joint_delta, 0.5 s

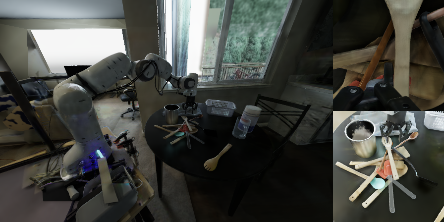R joints 2 63 -8 -57 4 112 126, 740 -49 119, -14 -5 -99, 77 -63 -7, 59. Camera 11 -574 592, 58 67 -45, 75 -66 -3

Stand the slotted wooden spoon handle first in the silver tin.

R485544506535504474483476
